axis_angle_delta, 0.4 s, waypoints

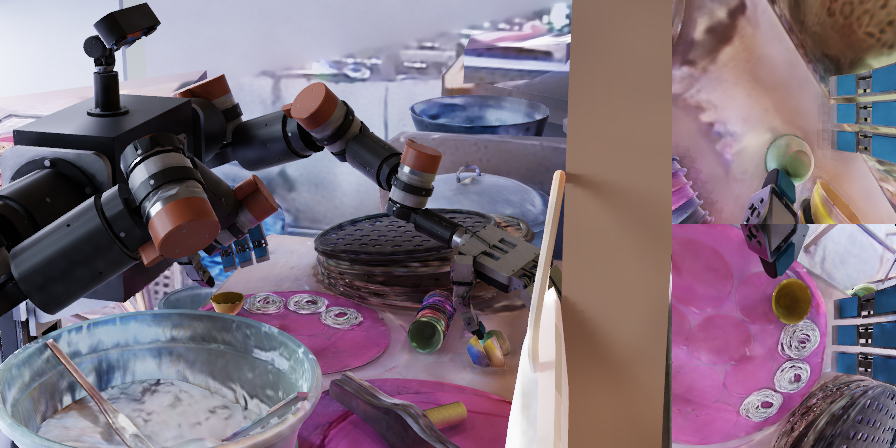R 163 77 101, 22 2 -97, -28 -96 -8, 64, tips -100 -56 141, -117 -137 144, -88 -151 140, -61 -167 137. L 674 96 40, -1 21 -98, 100 7 0, 61, tips -101 59 139, -111 134 142, -83 149 140, -54 161 136. Camera 894 -1679 825, -27 91 -32, 96 28 0

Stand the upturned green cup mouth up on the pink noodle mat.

right position: 0.0 0.0 0.0; rotation: 0.67 0.62 -0.41 0.1; gripper: 6.8; thumb: 0.0 0.0 0.0; index: 0.0 0.1 0.0; middle: 0.0 0.1 0.0; ring: 0.0 0.1 0.0
left position: -1.2 0.1 -0.7; rotation: 0.65 -0.65 -0.40 5.7; gripper: 6.3; thumb: 0.0 0.0 0.0; index: 0.0 0.0 0.0; middle: 0.0 0.0 0.0; ring: 0.0 0.0 0.0
